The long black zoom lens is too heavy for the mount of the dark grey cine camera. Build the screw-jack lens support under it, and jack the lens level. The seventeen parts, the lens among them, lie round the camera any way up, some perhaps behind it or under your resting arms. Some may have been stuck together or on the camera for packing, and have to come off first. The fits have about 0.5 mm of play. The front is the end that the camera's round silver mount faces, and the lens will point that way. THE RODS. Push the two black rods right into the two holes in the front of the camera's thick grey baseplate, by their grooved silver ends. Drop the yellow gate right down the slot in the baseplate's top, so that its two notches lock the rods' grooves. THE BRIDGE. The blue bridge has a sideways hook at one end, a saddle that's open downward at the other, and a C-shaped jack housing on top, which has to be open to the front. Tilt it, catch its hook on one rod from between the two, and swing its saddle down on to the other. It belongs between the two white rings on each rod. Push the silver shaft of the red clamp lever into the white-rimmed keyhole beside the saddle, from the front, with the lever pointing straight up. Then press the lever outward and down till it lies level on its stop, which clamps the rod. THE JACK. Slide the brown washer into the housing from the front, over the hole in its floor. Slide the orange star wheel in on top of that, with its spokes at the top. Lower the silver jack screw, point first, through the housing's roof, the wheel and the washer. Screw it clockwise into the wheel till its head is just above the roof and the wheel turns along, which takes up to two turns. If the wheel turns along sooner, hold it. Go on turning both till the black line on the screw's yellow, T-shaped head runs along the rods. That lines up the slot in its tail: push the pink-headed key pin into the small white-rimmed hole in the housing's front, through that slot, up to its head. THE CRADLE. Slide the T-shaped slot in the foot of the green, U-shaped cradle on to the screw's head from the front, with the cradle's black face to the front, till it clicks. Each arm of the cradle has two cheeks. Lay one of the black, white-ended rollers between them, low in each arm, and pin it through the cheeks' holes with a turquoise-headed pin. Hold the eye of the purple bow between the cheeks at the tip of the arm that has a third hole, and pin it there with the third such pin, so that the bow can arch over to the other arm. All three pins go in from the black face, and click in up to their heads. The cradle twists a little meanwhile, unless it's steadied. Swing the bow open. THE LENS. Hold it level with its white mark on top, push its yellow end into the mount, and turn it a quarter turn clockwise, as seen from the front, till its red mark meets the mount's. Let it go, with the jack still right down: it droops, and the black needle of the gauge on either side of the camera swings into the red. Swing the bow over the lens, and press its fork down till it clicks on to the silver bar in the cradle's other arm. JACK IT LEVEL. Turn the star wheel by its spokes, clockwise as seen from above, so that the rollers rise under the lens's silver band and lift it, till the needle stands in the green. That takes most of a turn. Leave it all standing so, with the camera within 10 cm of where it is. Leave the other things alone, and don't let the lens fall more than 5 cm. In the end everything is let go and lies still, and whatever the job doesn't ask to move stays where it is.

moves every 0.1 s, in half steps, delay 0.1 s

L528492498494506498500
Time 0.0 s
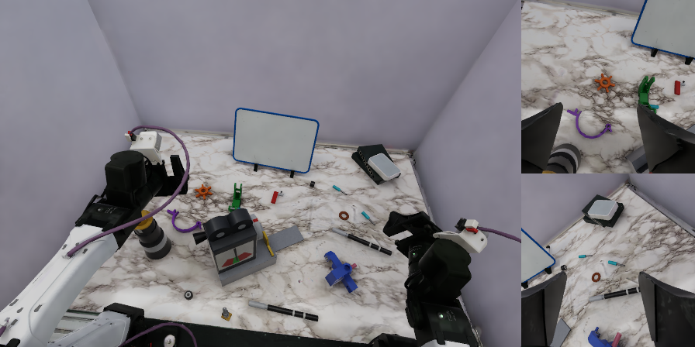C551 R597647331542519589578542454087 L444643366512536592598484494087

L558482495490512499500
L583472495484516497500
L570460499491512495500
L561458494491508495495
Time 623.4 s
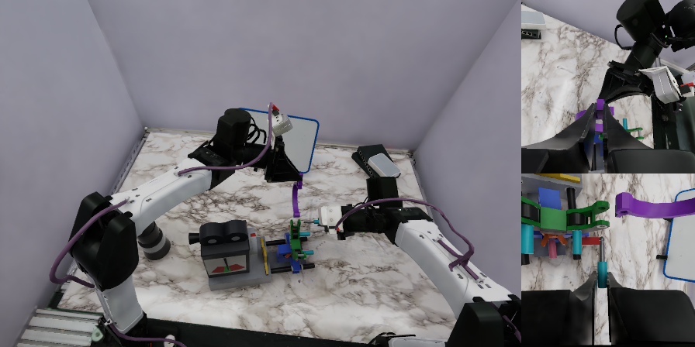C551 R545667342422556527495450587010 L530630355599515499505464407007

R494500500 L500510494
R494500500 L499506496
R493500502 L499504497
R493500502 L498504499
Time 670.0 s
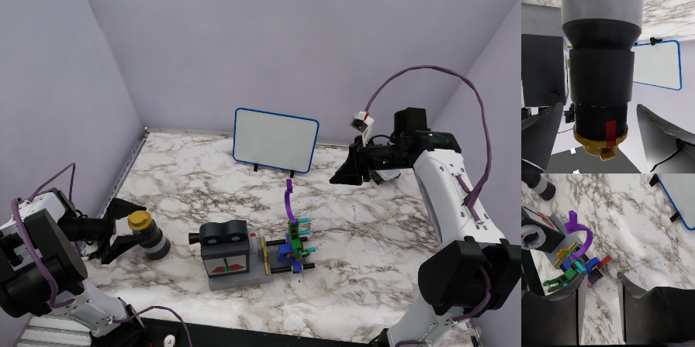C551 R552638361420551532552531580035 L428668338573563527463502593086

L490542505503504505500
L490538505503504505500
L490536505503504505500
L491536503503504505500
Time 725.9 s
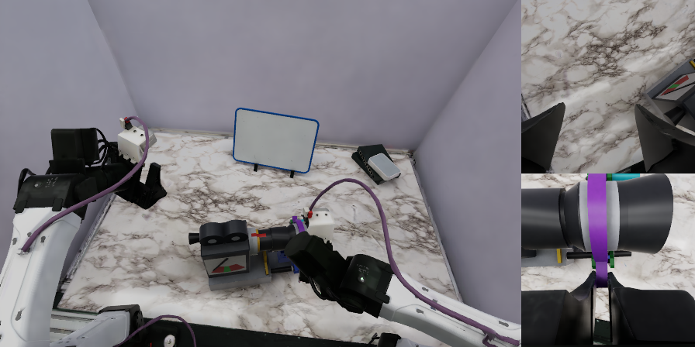C551 R532665315491571570599501512013 L439633350540559570587500450081

R510508495
R510508495
R510508495
R510508495
R510508495
R514514490494498494490
R515518486492498493490
R516522482490496491490
R517526478488496490490
R520528475485496489490
R522532471483494486490
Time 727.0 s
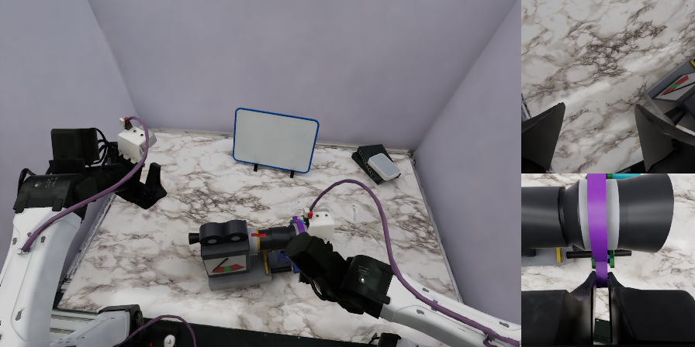C551 R532665315490571570599501512013 L439633350540559570587500450081

R521532473483494486490
R520532475483496488490
R520530475483496488490
R520530475483496488490
R519530472483494488490
R519530472483494488490
R519530472483494488490
R519530474483494488490
R519530474483494488490
R515522479487496489490
R511512487488496490490
R506504494492498493490
R504494501494498494490
R498486508497500497490
R495478511499500497490
R497480510
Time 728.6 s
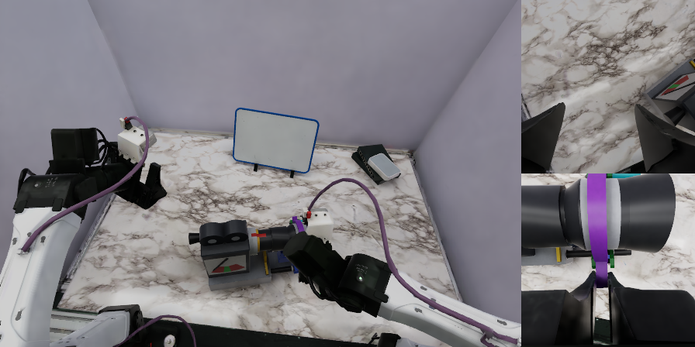C551 R532665315492572569599500512013 L439633350540559570587500450081

R497480510
R498480508
R498482508
R498482508
R498482508
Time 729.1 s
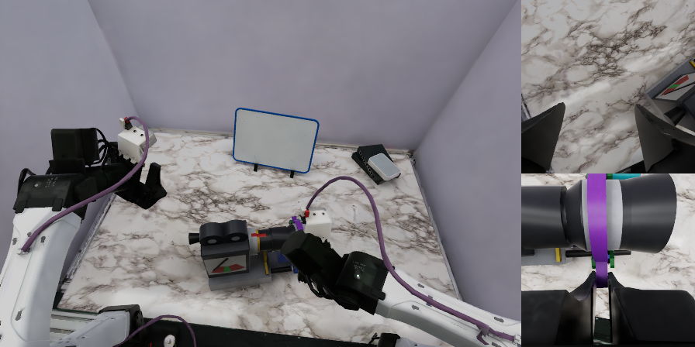C551 R532665315493573568599499512013 L439633350540559570587500450081

R498482508
R496482507
R496484507
R494484506505498504490
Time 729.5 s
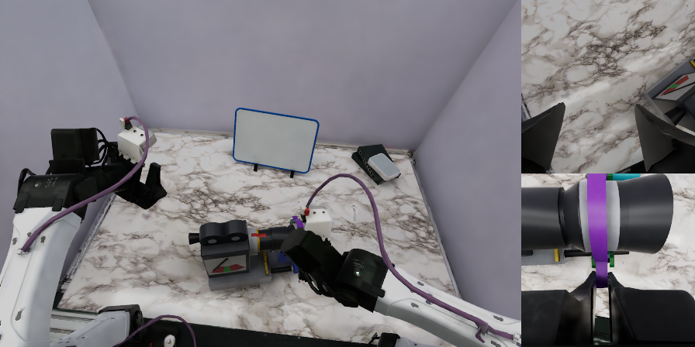C551 R532665315493574567599498512013 L439633350540559570587500450081

R494486506505498506490
R492486506505500506490
R492486506505500506490
R492486506505500506490
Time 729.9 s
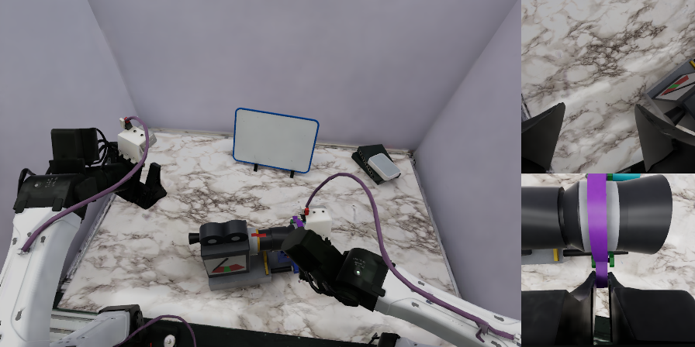C551 R532664315493574567599497513013 L439633350540559570587500450081

R494488505505500506490
R494490505505500506490
R494490505505500506490
R494490505505502506490
R494492505505502504490
R496492505505502504490
R496492505
R498492506
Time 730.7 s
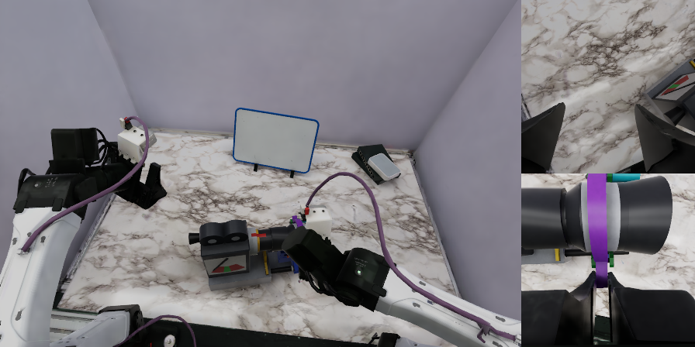C551 R532664315492574567599498513013 L439633350540559570587500450081

R496494505
R498496506
R498498506
R500498506
R500498506
R500500506
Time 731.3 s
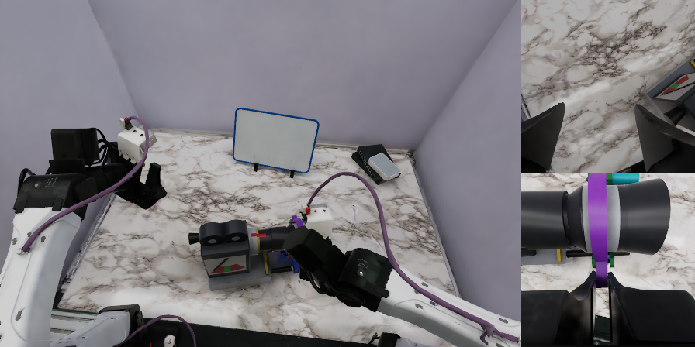C551 R532663315492573568599499513013 L439633350540559570587500450081

R501500504
hold
hold
hold
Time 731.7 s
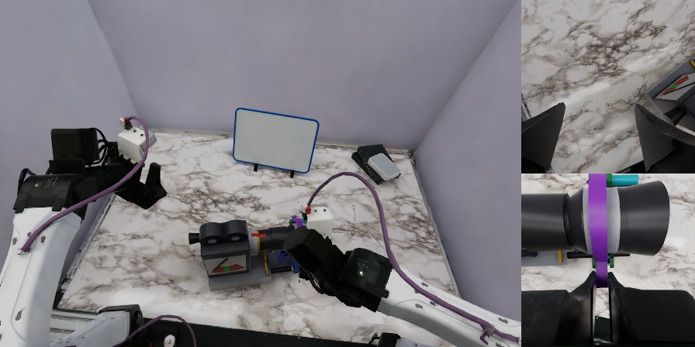C551 R532663316492572569599500513013 L439633350540559570587500450081

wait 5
R503502499
R503502497
R503502497
R503502499
R504502499
R504502499
R503502497
R503502497
R503502499
R504502499
R503502499
R503502497
R503502497
R503502499
R503502499
R503502499
R503502497
R503502499
R503502499
R503502499
hold
R501502496
hold
hold
R503502499
R503502499
R503502499
R503506497
R504512495
R506516494
R504518493
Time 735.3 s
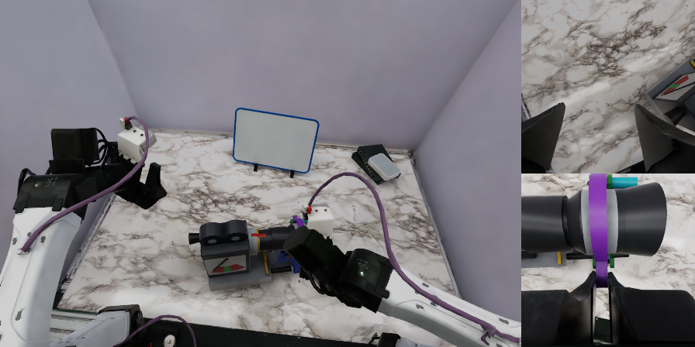C551 R532663316492571570599499512013 L439633350540559570587500450081

R505522491494498498490
R506526487491498495490
R506530487490498493490
R507534483488496490490
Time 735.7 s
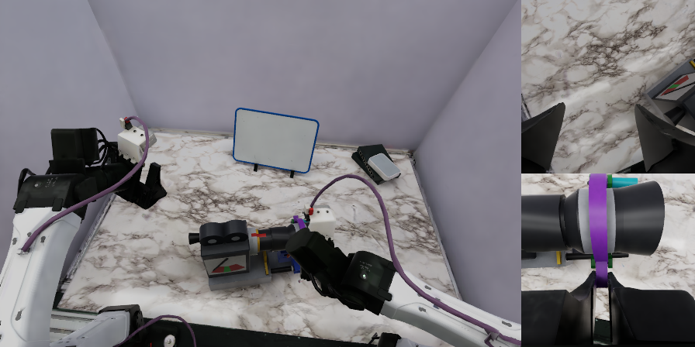C551 R533663316492571570599500512013 L439633350540559570587500450081

R512540481487496489490
R513544479485496489490
R513542479485496489490
R513540479483496488490
R514540477483496486490
R512540476483496488490
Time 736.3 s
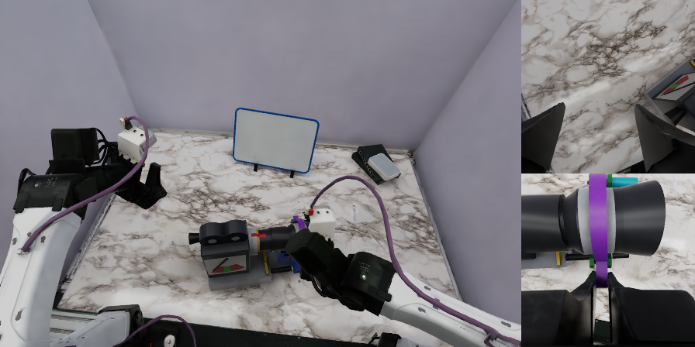C551 R532664316492571570599500512013 L439633350540559570587500450081

R512540476483496488490
R513538479485496487490
R513536479485496489490
R510530480487496489490
R510528482487496489490
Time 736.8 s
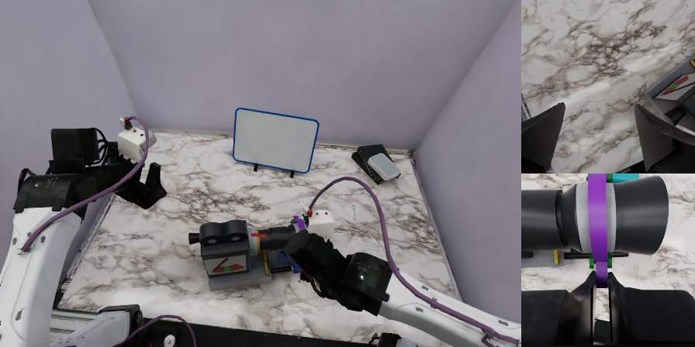C551 R533665315492571570599499512013 L439633350540559570587500450081

R510528482486496491490
R507520485490498493490
R503512490493498496490
R498504493496498499490
R496498499497498501490
R496498499497498501520
R498498499497500501520
R497498497497498501518
R492492500
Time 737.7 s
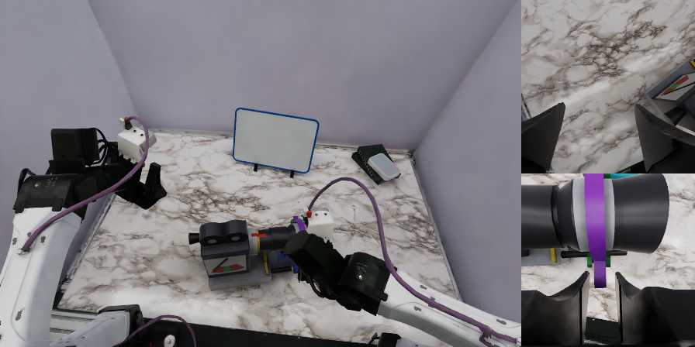C551 R534666315494573568599497512031 L439633350540559570587500450081

R489488503502498507500
R487486502502498507500
R487486502502498507500
R489486503502498507500
R488486505502500507500
R490486505502500507500
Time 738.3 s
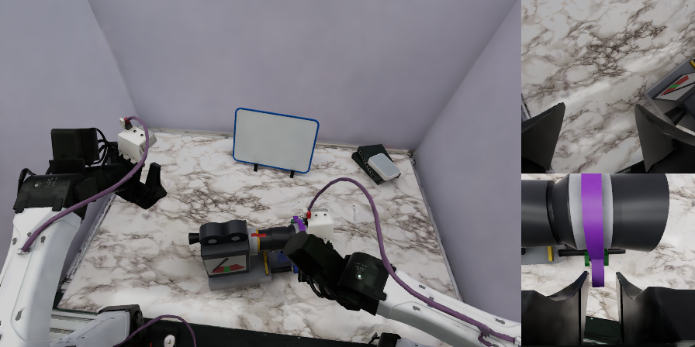C551 R534666314494573568599496512031 L439633350540559570587500450081

R488486505502498507500
R490486505504500508500
R491488503505500506500
R492490504
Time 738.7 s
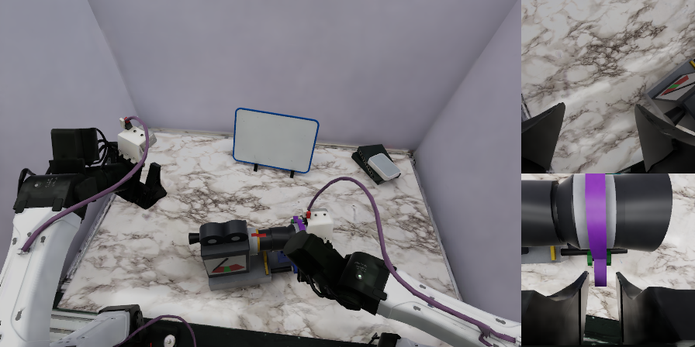C551 R533666314493573568599498513031 L439633350540559570587500450081

R497492503
R499492504
R501496503
hold
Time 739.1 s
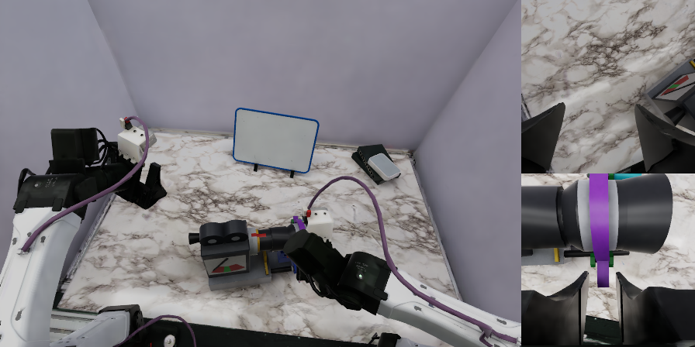C551 R532665315492572569599499513031 L439633350540559570587500450081

hold
hold
hold
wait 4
R502486486
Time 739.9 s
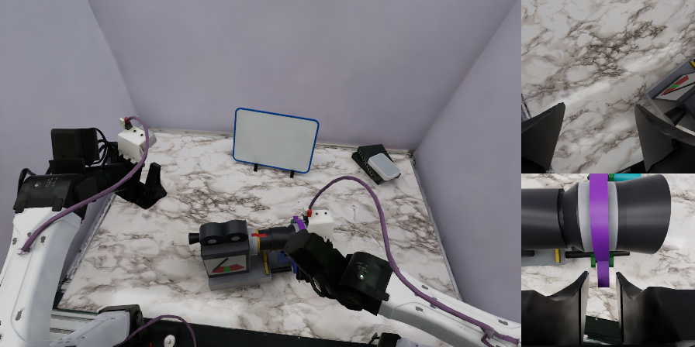C551 R532665315492572569599500512031 L439633350540559570587500450081

R503472470
R509454452494498498500
R520444443490498497500
R541456456475498492494
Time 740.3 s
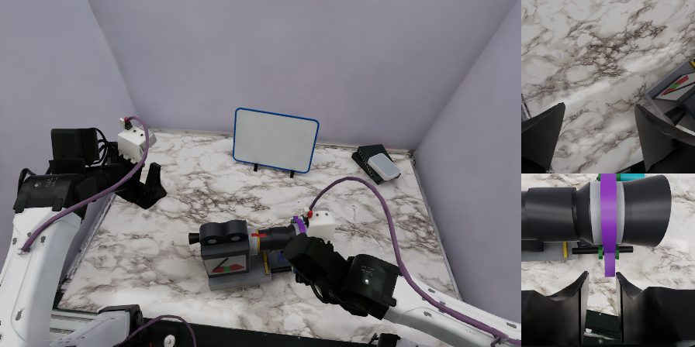C551 R530658311488571570599503514031 L439633350540559570587500450081

R556474467462496488494
R564488476449490488489
R563494474440480492493
R551490464437470501489
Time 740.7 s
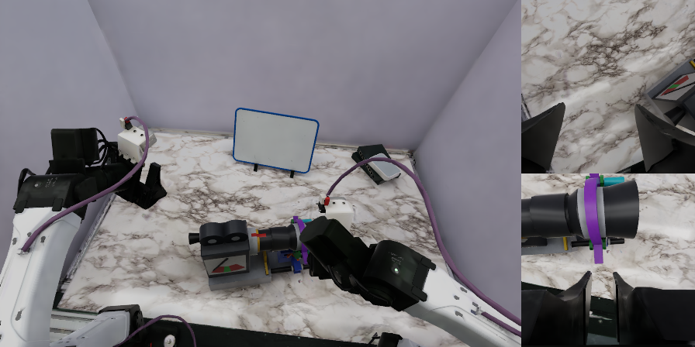C551 R539649312490578561599506508020 L439633350540559570587500450081

R538484458438462512493
R529476455442458524491
R519468453447456534495
R507470458457456543494
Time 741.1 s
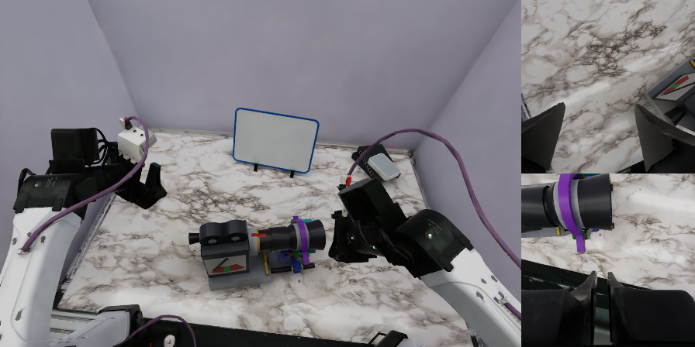C551 R548643312480588544598517512009 L439633350540559570587500450081

R494472465464456549500
R485484474465456552494
R478490485465458552500
R474502496466460556500
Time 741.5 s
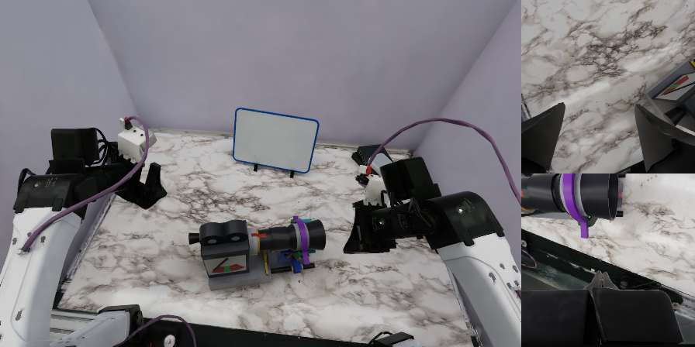C551 R552640313460587530592536518000 L439633350540559570587500450081

R472510504467464559500
R476516511470472564500
R477518520473478567500
R483518526478486571500
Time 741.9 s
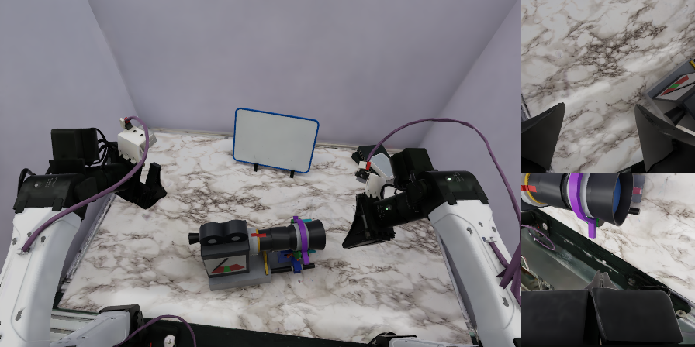C551 R552643318441580514581556518000 L439633350540559570587500450081

R487518527479492573500
R490522526483498574500
R490522531487502574500
R490528532491506568500
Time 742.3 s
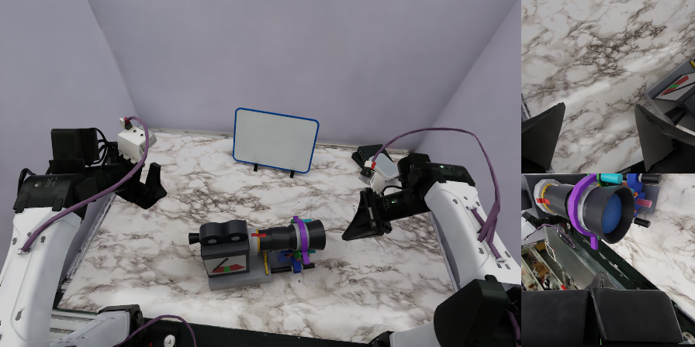C551 R555649324424564509565575512000 L439633350540559570587500450081

R490534539495510563500
R486546544495510555500
R486554546495510549500
R484542539498508541500
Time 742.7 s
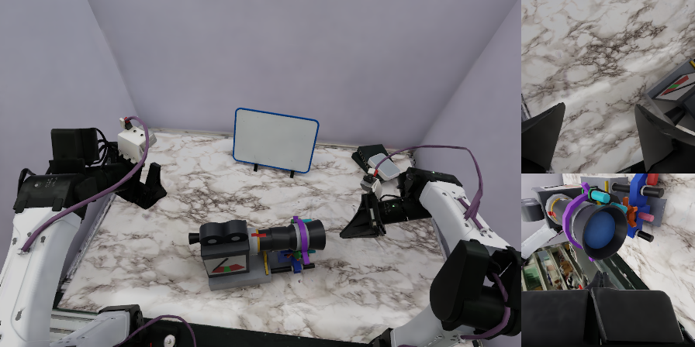C551 R556658330414550511551586506000 L439633350540559570587500450081

R480548531497508537500
R475552526494508534500
R472556523490508532500
R463566518486506531500
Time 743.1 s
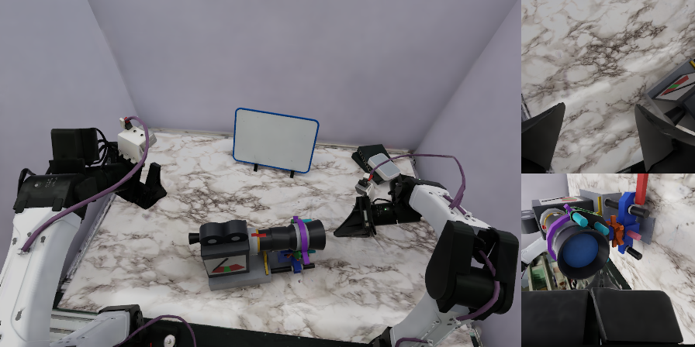C551 R555669335412545513546589504000 L439633350540559570587500450081

R458566514487504529500
R452556506487502527500
R450544505488502526500
R453530504490504526500
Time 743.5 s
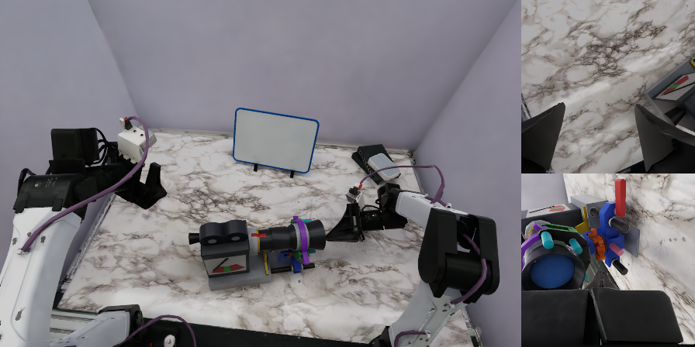C551 R552680338411543512544590500000 L439633350540559570587500450081

R455520505490504526500
R458512499490502526500
R461504498488500524500
R464496495488500524500
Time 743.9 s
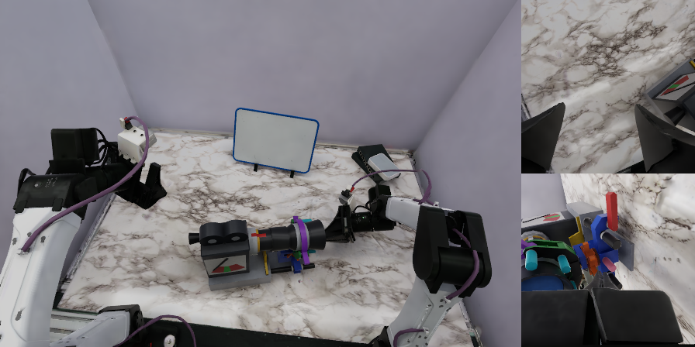C551 R548685340410542513543590499000 L439633350540559570587500450081

R463492491488500524500
R464492489488498524500
R464492487488498524500
R466490487489496522500
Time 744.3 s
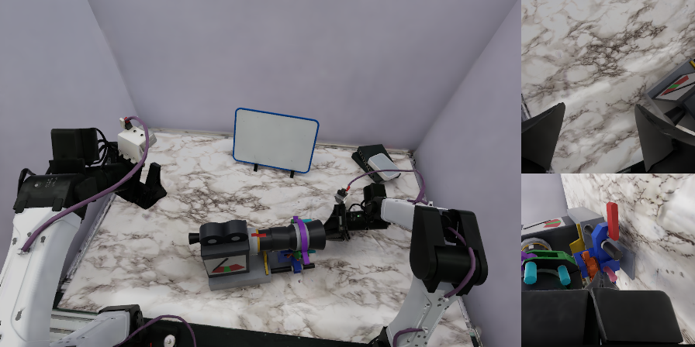C551 R545685342410542514542591498000 L439633350540559570587500450081

R472492483489496522500
R477492478489496522500
R480492477489496522500
R483494474487496521500
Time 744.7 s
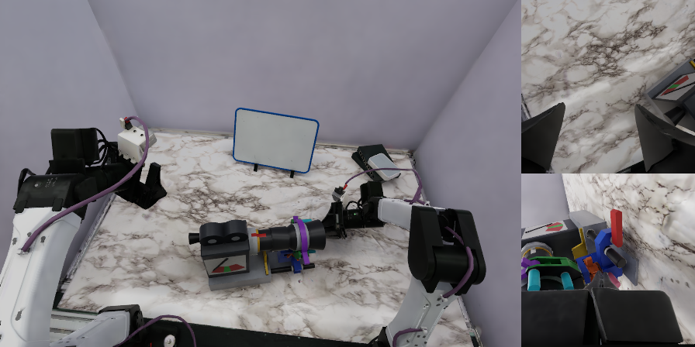C551 R543685344410542515542591499000 L439633350540559570587500450081

R481492473487496521500
R482492471487496521500
R485492474490496520500
R488490484493496517500
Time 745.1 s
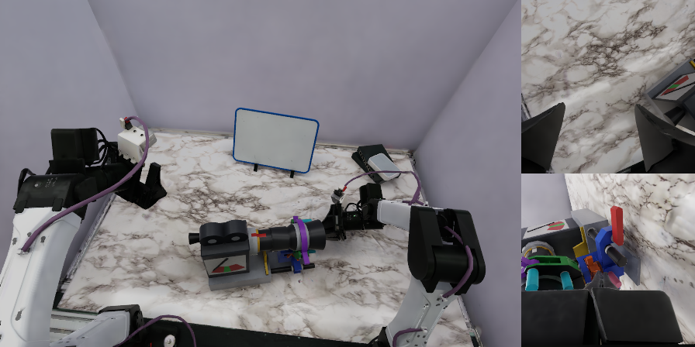C551 R542686341409539513538592495000 L439633350540559570587500450081

R492488493498496512500
R495488496500498508500
R498490499
R500494500
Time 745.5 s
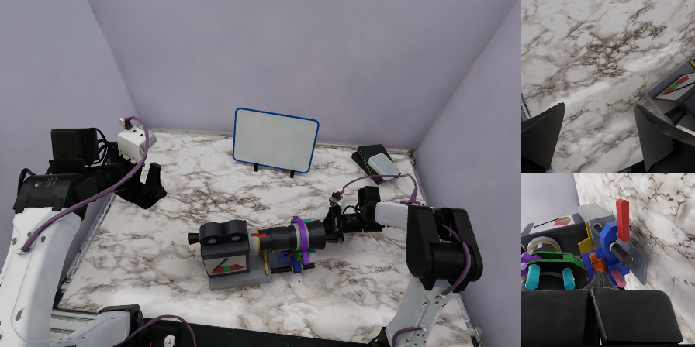C551 R541684340407534511533594494000 L439633350540559570587500450081

hold
hold
hold
hold
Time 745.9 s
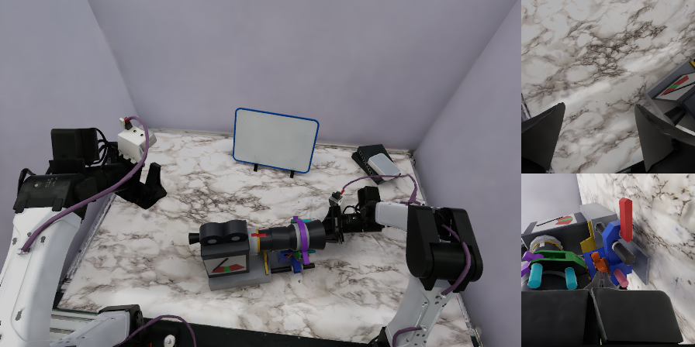C551 R541684340406533511533594493000 L439633350540559570587500450081

hold
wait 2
R482502503503498499500
R465504504503494499500
R461506490
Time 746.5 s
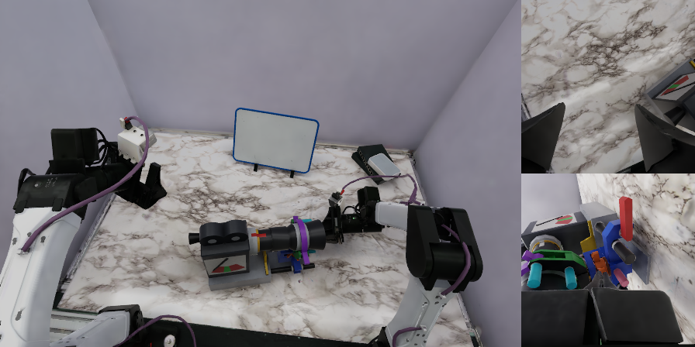C551 R539684340406533510533594494000 L439633350540559570587500450081

R469506478
R485508466
R494502458
R493500448
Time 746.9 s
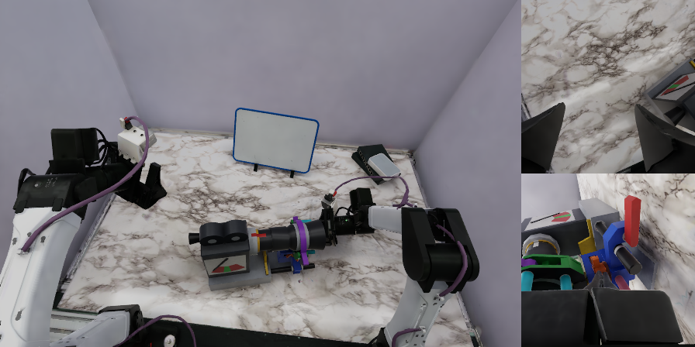C551 R536685338406532510532595498000 L439633350540559570587500450081

R491502436
R487504429490498499500
R481506419485498500500
R478508416481496500500
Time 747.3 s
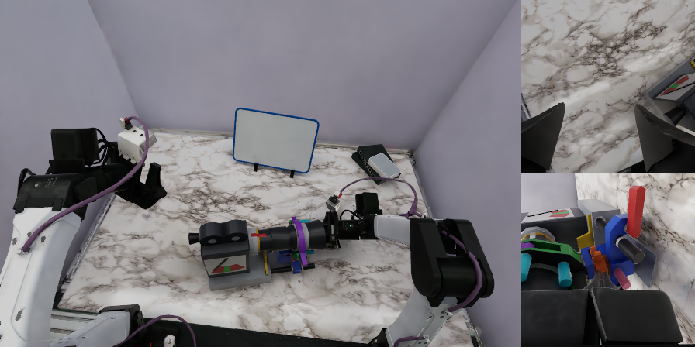C551 R537684334407533515535594505000 L439633350540559570587500450081

R476510411477494501500
R475510425476492503500
R490500463487498502500
R514492488
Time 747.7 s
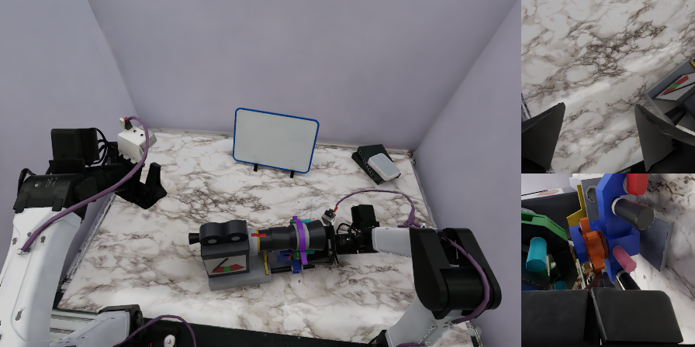C551 R534686323407535508535594496000 L439633350540559570587500450081

R530490491
R536490513
R537488541
R526490571
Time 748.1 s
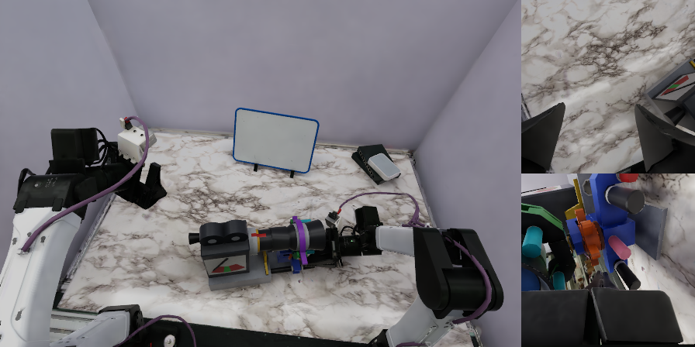C551 R538685325407535509535594495000 L439633350540559570587500450081

R519496579
R511498558
R502498549
R491496543
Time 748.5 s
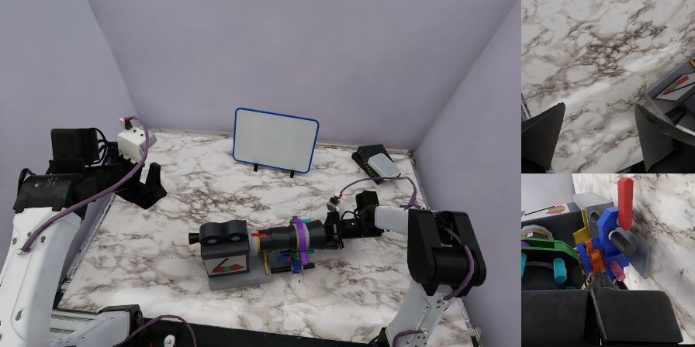C551 R540685336407535508535594498000 L439633350540559570587500450081

R476496528
R466498515
R466498487
R476500469
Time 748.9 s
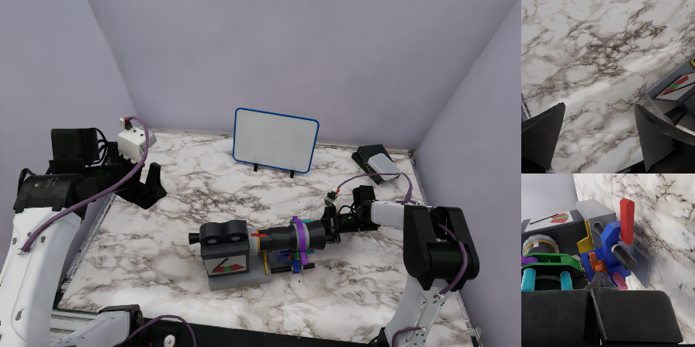C551 R536686339407535507535594495000 L439633350540559570587500450081

R490496459
R496486461506504502500
R496484461510502501500
R494488458508502500500
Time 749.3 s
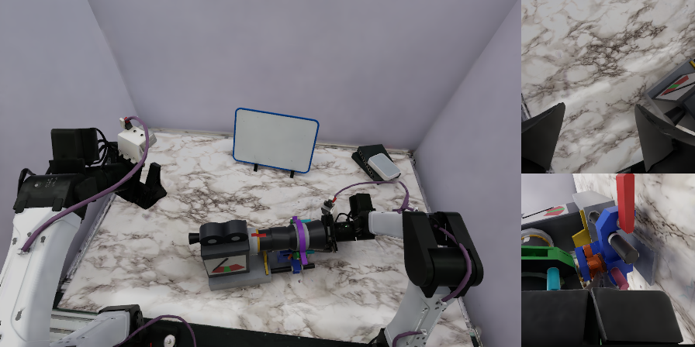C551 R535686332406534508534594495000 L439633350540559570587500450081

R493492450
R492496445
R492496453
R492498464
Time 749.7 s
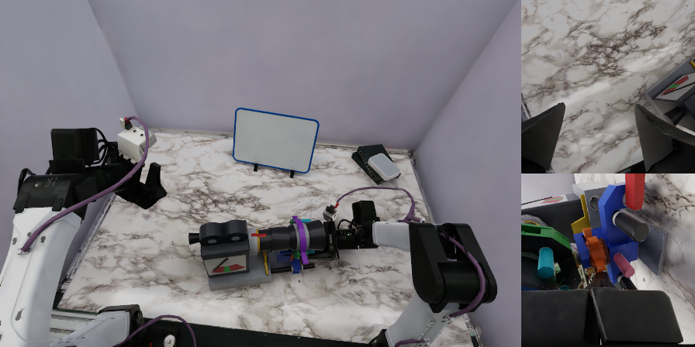C551 R535685325406534508534594495000 L439633350540559570587500450081

R495496482
R500496492
R521496500
R539496504
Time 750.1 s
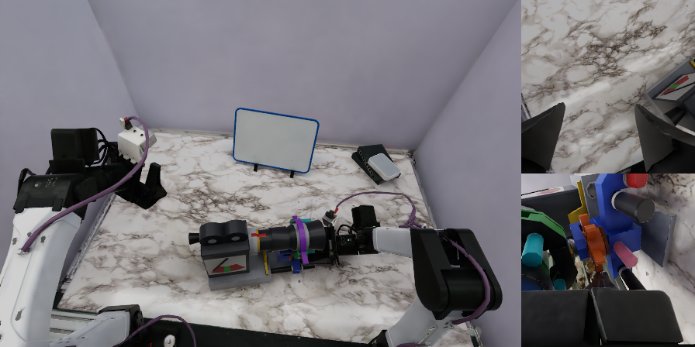C551 R535686322406534507534594494000 L439633350540559570587500450081

R540494533
R534494565
R517498553
R510500555
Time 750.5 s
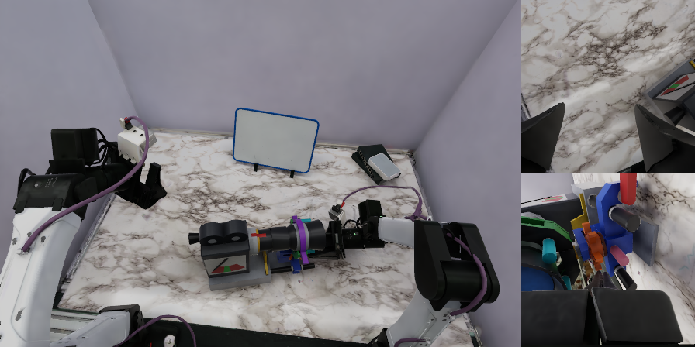C551 R540685331407535510535594498000 L439633350540559570587500450081

R509496559
R506496554
R489496543
R473498521
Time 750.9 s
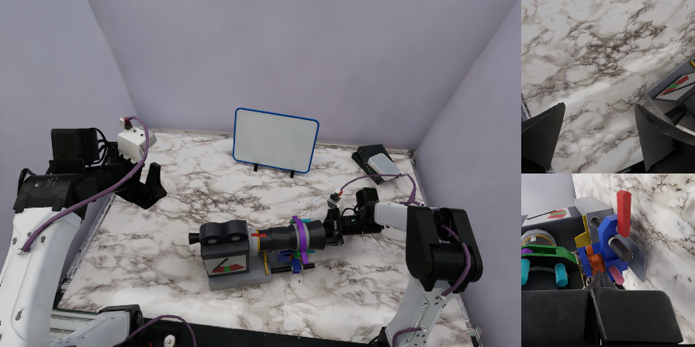C551 R541685339407535509535594498000 L439633350540559570587500450081

R466498502494502505500
R466500489
R475502471
R487496462
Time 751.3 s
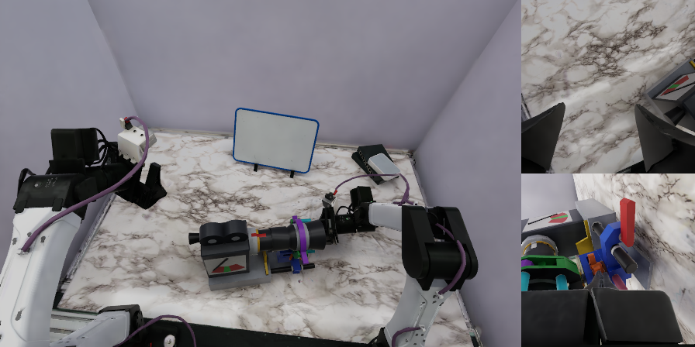C551 R536687337406535507534594493000 L439633350540559570587500450081

R493486462506504502500
R493482462508502500500
R494486473508502500500
R493490468
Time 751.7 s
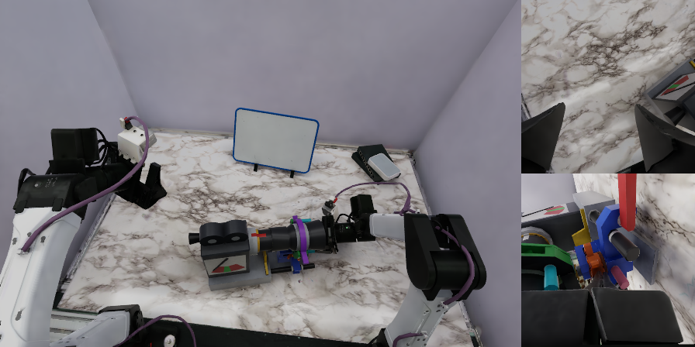C551 R536686332407534509534594495000 L439633350540559570587500450081

R493494468
R493496462
R493496470
R492496472
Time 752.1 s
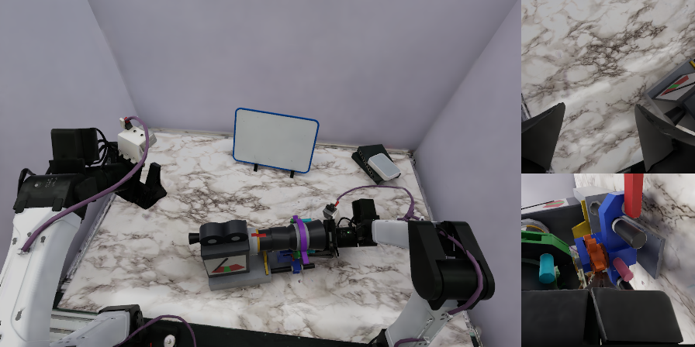C551 R535686328406534510534594496000 L439633350540559570587500450081

R493496477
R494496473
R494496473
R494496473
